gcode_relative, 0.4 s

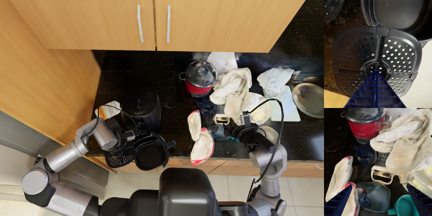R 442 -325 187, 78 19 -59, 24 -97 0, 103. L 287 273 132, -1 -8 -100, -87 -49 4, 4. Camera 57 36 1122, 44 2 -90, 3 -100 -1

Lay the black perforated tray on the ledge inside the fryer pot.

T2 G91 G1 X9.3 Y-101.0 Z-0.4 A0.8 B0.1 C2.8 S0.0
